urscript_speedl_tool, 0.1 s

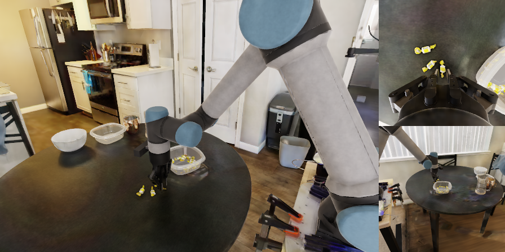R -111 522 628, 0 100 0, 42 0 91, 22. Camera 551, 0 41 91, 100 1 0

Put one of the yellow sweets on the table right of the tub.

speedl(in_tool([0.000, -0.003, -0.021, 0.00, 0.00, 0.00]), a=5)
rq_move(188)
